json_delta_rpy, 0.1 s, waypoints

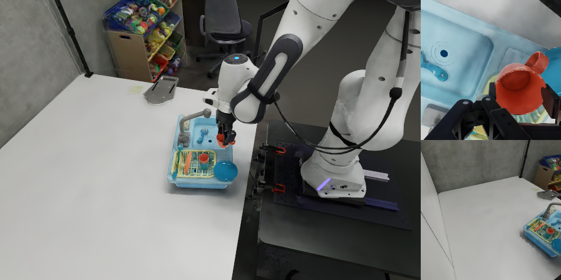R 384 -56 212, 6 3 -100, -53 85 -1, 55. Camera 300 543 908, 14 -63 -76, -98 -22 0

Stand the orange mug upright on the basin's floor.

{"arm": {"position": {"x": -2.6, "y": -46.1, "z": 0.0}, "rotation": {"roll": 1.7, "pitch": 0.0, "yaw": -7.8}, "grip": 0.18}}
